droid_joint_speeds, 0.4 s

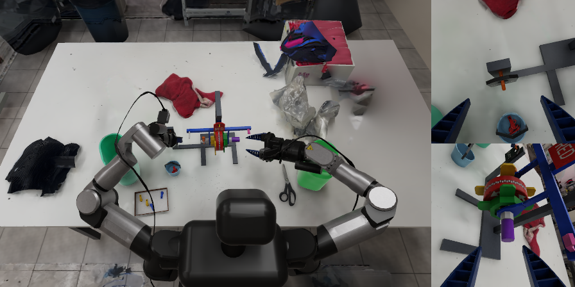R joints -86 -94 82 -112 16 -24 -37, 454 -100 171, 41 82 -40, 67 3 74, 50. L joints -76 81 -35 -107 83 88 51, 477 252 186, 54 -9 -84, -12 -99 3, 91. Camera -125 43 1157, 51 0 -86, -1 -100 -1

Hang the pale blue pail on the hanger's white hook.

[0.00, 0.00, 0.00, 0.00, 0.00, 0.00, 0.00, 0.51, -0.01, -0.01, 0.00, 0.01, 0.01, 0.01, 0.01, 0.00]
